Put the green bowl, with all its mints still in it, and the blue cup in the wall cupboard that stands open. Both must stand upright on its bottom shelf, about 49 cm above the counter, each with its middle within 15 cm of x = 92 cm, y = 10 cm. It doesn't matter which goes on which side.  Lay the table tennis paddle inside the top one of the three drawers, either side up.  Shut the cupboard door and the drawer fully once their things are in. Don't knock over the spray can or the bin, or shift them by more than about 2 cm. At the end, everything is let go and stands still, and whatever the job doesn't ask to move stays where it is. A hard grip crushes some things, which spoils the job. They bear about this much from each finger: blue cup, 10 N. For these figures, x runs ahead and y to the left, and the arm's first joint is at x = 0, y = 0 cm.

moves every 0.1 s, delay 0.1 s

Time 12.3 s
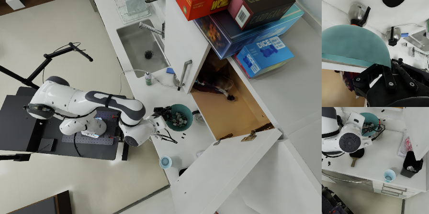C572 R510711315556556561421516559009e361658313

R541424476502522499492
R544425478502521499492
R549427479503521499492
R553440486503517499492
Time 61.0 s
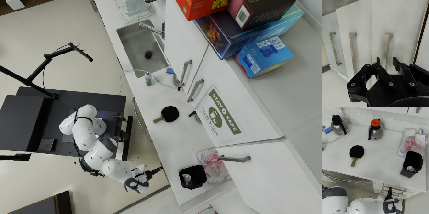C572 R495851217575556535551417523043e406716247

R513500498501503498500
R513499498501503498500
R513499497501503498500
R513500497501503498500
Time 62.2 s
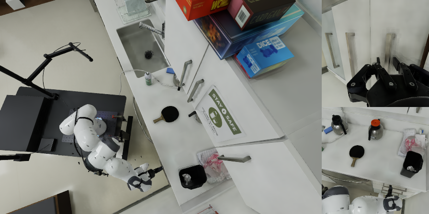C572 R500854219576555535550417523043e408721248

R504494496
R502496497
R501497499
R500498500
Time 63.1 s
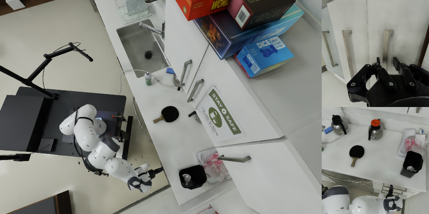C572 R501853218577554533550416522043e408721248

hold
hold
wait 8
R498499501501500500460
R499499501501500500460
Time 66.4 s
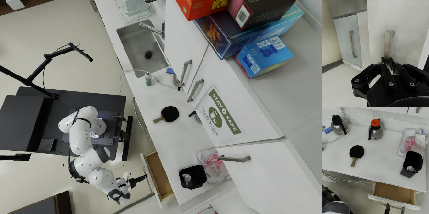C572 R460854201578554533550416521017e393715238

R451496478
R454496479
R458496481
R463496483
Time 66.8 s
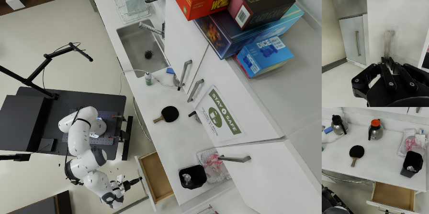C572 R449854195578554532550416521017e388715235

R473496488
R478496490
R481496491
R481496491
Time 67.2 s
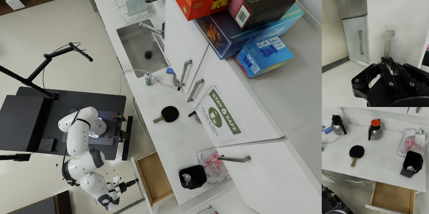C572 R442854193577555531551416521017e385715234

R481496491
R480496491
R480496491
R481496491501497499490
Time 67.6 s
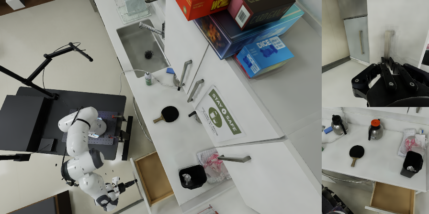C572 R439854191577555531551417521017e385715234

R482496491501497499490
R485496493501497499490
R488496494501497499490
R490496495501497498490
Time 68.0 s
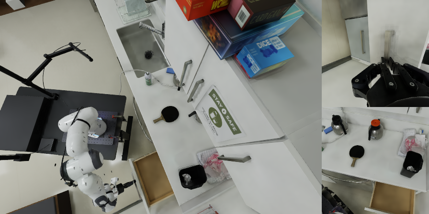C572 R437854190577556531552417521017e384715233

R491496496502497498490
R491496496502497498490
R491496496502497498490
R492496496502498499490
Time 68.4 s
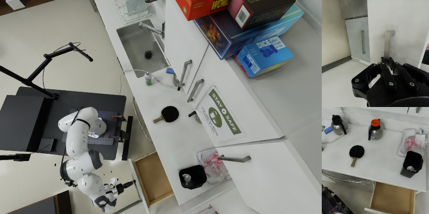C572 R436854190577556531551417521017e383715233

R494496497
R496496498
R499496499
R501496500
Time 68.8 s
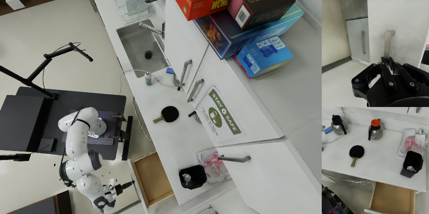C572 R434854189577555533551417522017e382716232

R503496500
R503496501
R503496501
R503496501
R502495500500500499525
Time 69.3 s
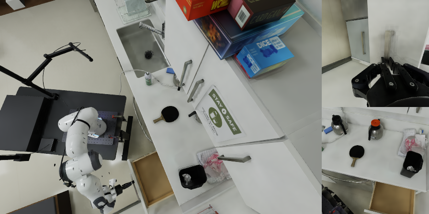C572 R434854189577555533551416521017e382717232

R500494499500500499525
R498493498500500499525
R495496497499500500517
R500500500500500500508
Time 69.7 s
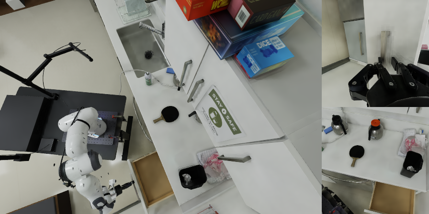C572 R434851189578552535548414519038e381716232

R500500500500500500500
R502502501
R503503501
R503504500
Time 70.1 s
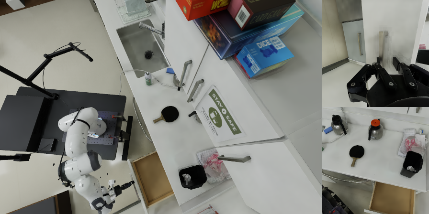C572 R434850189578551536547414518043e381716232

R503505500
R503506500
R503507500
R503508500
R503509499
R503510499
R503511499
R503512499
R504513499
R504513499
R504513499
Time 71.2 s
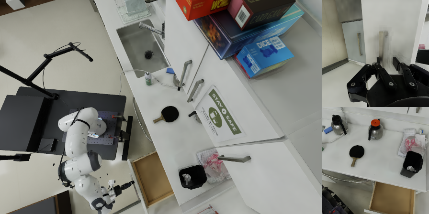C572 R433850189579550536547414518043e381716232

R504513499
R495512495
R486512491
R475502488497500503518
R466493487496499505518
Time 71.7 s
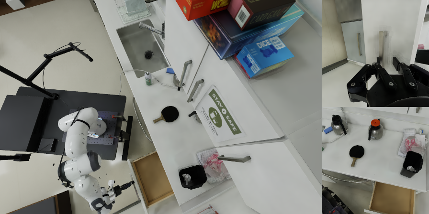C572 R433849189579549537546413518044e380716231

R472474498492497511515
R484456511488496517506
R496441524485494521500
R503434534483494526500
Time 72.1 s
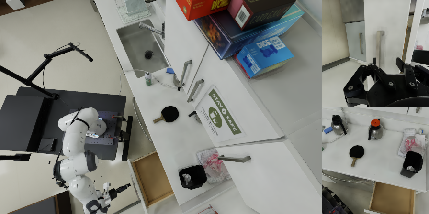C572 R426840186575554537549416523061e378708235

R504433541481493527500
R502434544480494527500
R501439549480492525500
R502444552479491523500
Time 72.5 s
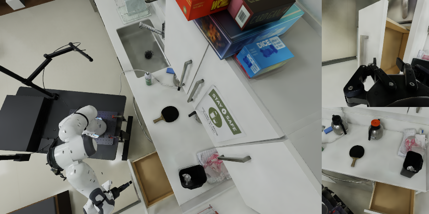C572 R431819194557574535563433539061e383684254

R506452556479488520500
R511459558479486517500
R513470554481486513500
R513479548482487510500
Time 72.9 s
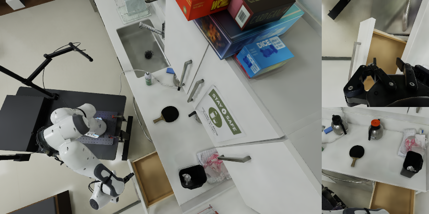C572 R437803210537588529567453558061e379668274

R512485542484487508500
R507493527487491505500
R511496526487491504500
R514498527487490503500
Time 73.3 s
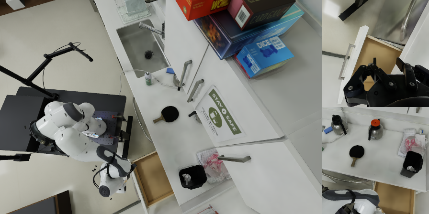C572 R441798223525593525562465570061e374663285

R519498533487488503500
R518498527488490502500
R520498528488489501500
R521499529488488500500
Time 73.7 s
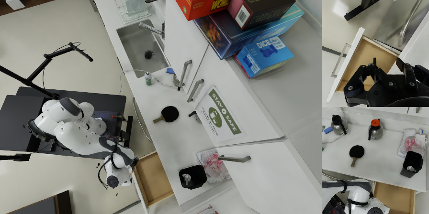C572 R446796233517596522556472578061e372661289

R524500534488486500500
R521501527490489499500
R522501529490488499500
R523501530490487499500
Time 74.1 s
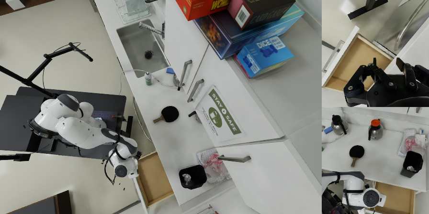C572 R451796242512598518546479586061e371661292

R526501535489486499500
R523501529491489498500
R524502531491488498500
R525502532491487498500
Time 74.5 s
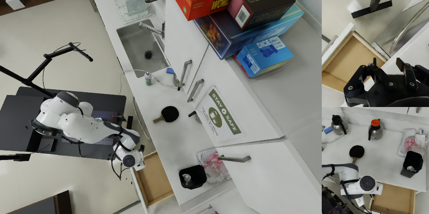C572 R457796252506599514536485592061e372661294

R528502536491485498500
R525502530493488497500
R527502532493487496500
R529502533493486496500
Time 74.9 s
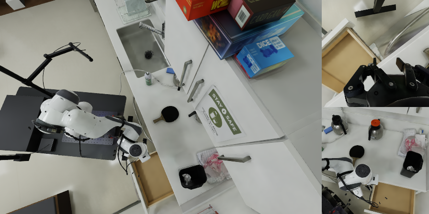C572 R461796262502600510526490596061e373661297

R533502538493484497500
R530503532494487496500
R531505534495487496500
R531507535496486497500
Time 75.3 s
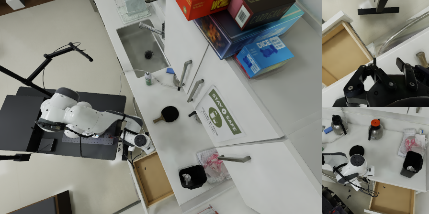C572 R466795272500600505513495599061e374661299

R534509540496484497500
R531509533497487497500
R531510537497486497500
R531511539497485497500
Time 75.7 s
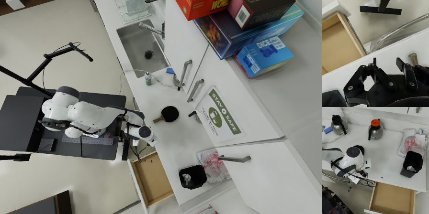C572 R472796282499600502500498600061e377661301

R532511545498483497500
R528510538499486496500
R528511540499486496500
R528512541500485496500
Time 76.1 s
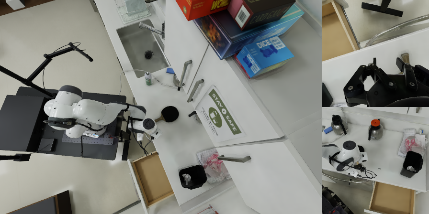C572 R476797292499600501489499599061e381662302

R530513547500483495500
R527513540500485495500
R528513541500484495500
R528513541501483495500
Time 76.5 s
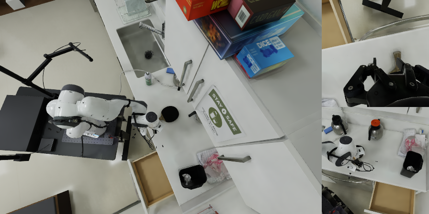C572 R480798302499600500479500598061e384664304

R529513541501483494500
R528513540501484494500
R524512531501487495500
R522512528502488495500
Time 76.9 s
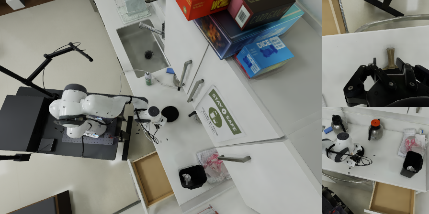C572 R483799311499600500468500595061e387665305

R521511525502489495500
R520510524502490495500
R519509523502490495500
R518509522501491495500
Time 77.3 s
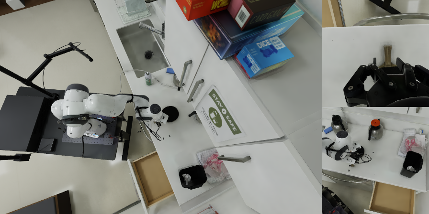C572 R486800315499600500463500593061e390666306

R517509522501491495500
R517509522501491495500
R516509522502491495500
R515509519502492495500
